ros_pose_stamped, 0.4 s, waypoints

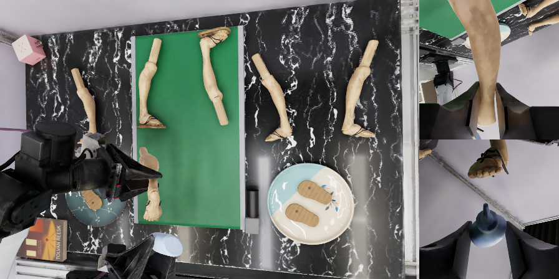R 272 -24 294, 93 -28 -24, 36 57 74, 43. L 370 21 224, 0 -58 -81, 88 -39 27, 21. Camera 453 -198 705, -1 20 -98, -1 -98 -20
right_pose: {position: {x: 0.2716, y: -0.0241, z: 0.2936}, orientation: {x: 0.429, y: 0.659, z: 0.176, w: 0.593}}
right_gripper: {position: 0.0432}
left_pose: {position: {x: 0.3700, y: 0.0212, z: 0.2245}, orientation: {x: 0.819, y: 0.486, z: -0.157, w: 0.261}}
left_gripper: {position: 0.0205}

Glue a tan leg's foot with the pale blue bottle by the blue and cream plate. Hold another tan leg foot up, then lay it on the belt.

right_pose: {position: {x: 0.2698, y: -0.0240, z: 0.3063}, orientation: {x: 0.400, y: 0.658, z: 0.149, w: 0.621}}
right_gripper: {position: 0.0000}
left_pose: {position: {x: 0.3710, y: 0.0222, z: 0.2215}, orientation: {x: 0.820, y: 0.487, z: -0.157, w: 0.257}}
left_gripper: {position: 0.0000}
